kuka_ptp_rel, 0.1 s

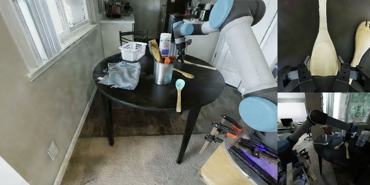R joints -209 -38 57 -97 -105 127, 692 -310 65, -30 -14 -94, -43 90 0, 54. Camera 93 678 486, 63 -53 -57, -63 -77 2

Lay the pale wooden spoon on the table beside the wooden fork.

PTP_REL {A1 0.04, A2 -0.08, A3 0.10, A4 -0.10, A5 -0.05, A6 0.21}
GRIP(13.9)
